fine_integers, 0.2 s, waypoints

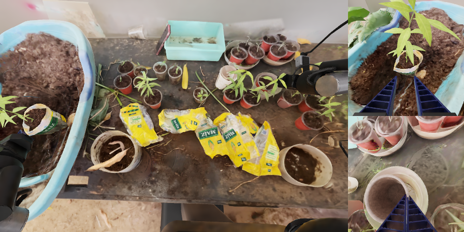R 582 -349 95, 57 11 -81, -5 -98 -17, 3. L 264 605 291, 63 57 -53, 66 -75 0, 35. Camera 181 127 732, 33 1 -94, 2 -100 0
58246,-34919,9486,-28564,1467,-8923,341,26360,60533,29077,-23145,-8790,-12894,3548

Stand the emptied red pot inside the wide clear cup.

58111,-34975,8360,-28642,1436,-8824,0,26345,60495,29121,-23155,-8777,-12854,3618
